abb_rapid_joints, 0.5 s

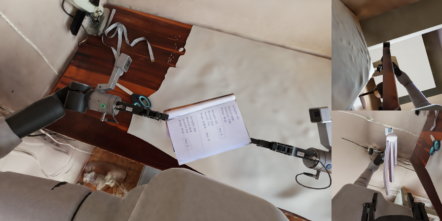R joints 26 86 -50 -105 107 48 66, 283 -152 242, -7 100 4, 27 6 -96, 56. L joints 89 82 -67 -122 -121 45 -46, 266 127 253, 8 -100 -4, -27 -6 96, 26. Camera 106 68 756, 34 11 -94, 32 -95 0
T_ROB_R: MoveAbsJ [26.4,86.3,-50.1,-105.5,107.2,47.6,65.9], vmax, fine, tool0;
T_ROB_R: g_MoveTo 56.1;
T_ROB_L: MoveAbsJ [88.7,82.0,-67.0,-122.2,-121.0,44.6,-46.2], vmax, fine, tool0;
T_ROB_L: g_MoveTo 25.8;

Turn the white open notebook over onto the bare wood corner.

T_ROB_R: MoveAbsJ [25.0,88.6,-51.1,-112.1,114.2,42.3,57.9], vmax, fine, tool0;
T_ROB_R: g_MoveTo 46.1;
T_ROB_L: MoveAbsJ [88.7,84.4,-67.3,-120.6,-120.2,45.0,-47.7], vmax, fine, tool0;
T_ROB_L: g_MoveTo 0.0;
